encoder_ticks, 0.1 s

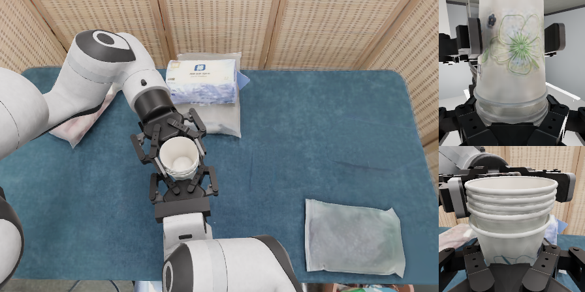R joints -9 -18 54 -151 -131 144 118, 443 62 276, 95 18 -24, 19 -98 -1, 57. L joints 17 35 -24 -92 -45 51 -92, 414 49 350, -86 -51 6, 51 -86 -1, 70. Camera 245 -20 862, 37 0 -93, 5 -100 1
1943,1838,2663,330,553,3681,3387,57,2237,2451,1779,996,1532,2624,999,70

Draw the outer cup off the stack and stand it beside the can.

1923,1936,2704,311,525,3577,3398,57,2239,2446,1778,992,1527,2623,997,70
